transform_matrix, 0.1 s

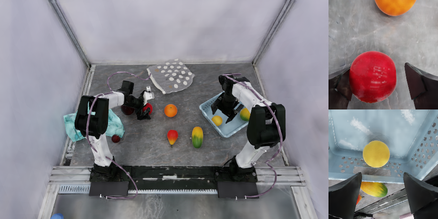R 282 -263 99, 2 -11 -99, -71 -70 7, 75. L 354 138 35, 11 -74 -66, -98 -19 5, 89. Camera -165 16 950, 50 2 -87, 0 -100 -3
right matrix: 0.707 -0.707 0.018 0.282 -0.701 -0.704 -0.114 -0.263 0.093 0.068 -0.993 0.099; gripper: 0.075
left matrix: 0.165 -0.980 0.115 0.354 -0.639 -0.195 -0.744 0.138 0.751 0.050 -0.658 0.035; gripper: 0.089

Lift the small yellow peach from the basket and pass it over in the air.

right matrix: 0.702 -0.708 0.073 0.292 -0.701 -0.706 -0.101 -0.259 0.123 0.020 -0.992 0.067
left matrix: 0.143 -0.981 0.135 0.360 -0.636 -0.195 -0.747 0.137 0.759 0.021 -0.651 0.095
